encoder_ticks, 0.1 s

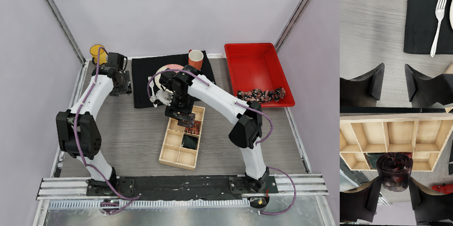R joints 48 121 121 -87 -4 -26, 260 -23 157, -3 10 -99, 96 -26 -6, 53. L joints -8 100 85 -46 -9 -16, 406 265 146, 50 9 -86, 16 -99 0, 40. Camera -138 39 911, 48 1 -87, -2 -100 -2
2591,3427,3429,1053,2004,1747,53,1955,3181,3017,1522,1942,1869,40

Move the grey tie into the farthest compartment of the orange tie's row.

2534,3431,3466,1035,2019,1662,30,1955,3181,3017,1522,1942,1869,40
